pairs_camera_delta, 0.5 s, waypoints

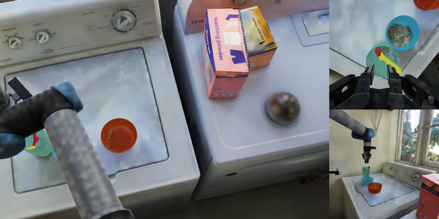R -406 52 1110, 0 36 93, 69 67 -26, 25. Camera 1274, 0 -35 -94

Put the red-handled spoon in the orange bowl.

position x=+12 y=-12 z=+42 rotation rx=+0.0 ry=+0.7 rz=+2.0 grip=+1
